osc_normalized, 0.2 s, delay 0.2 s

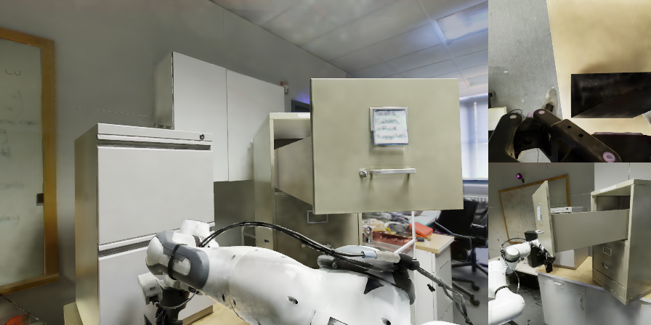R 702 334 72, 3 32 -95, 100 -9 0, 84. Camera 43 514 555, 81 -58 2, -58 -81 -3

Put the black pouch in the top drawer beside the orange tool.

[-0.003, -0.001, -0.001, 0.000, 0.000, 0.000, -0.90]
